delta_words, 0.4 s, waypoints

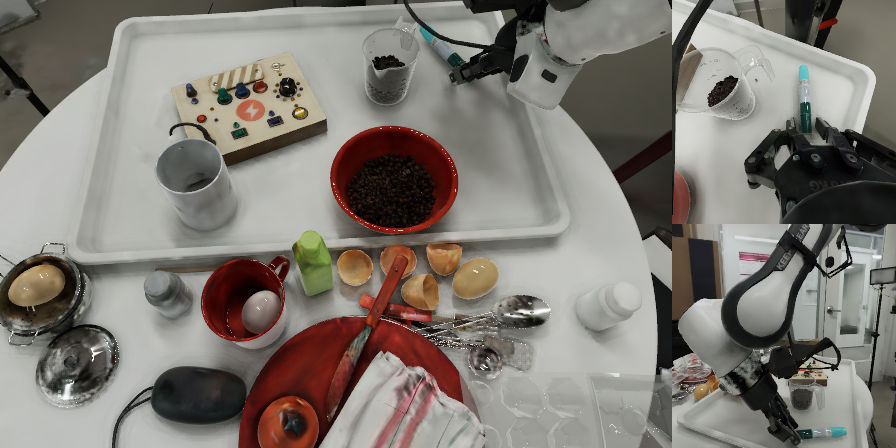R 206 526 537, -30 81 50, 86 0 51, 42. Camera 546, 0 89 45, 100 0 0

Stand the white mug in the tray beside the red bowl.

R right 1 up 117 near 16 tipaway 0
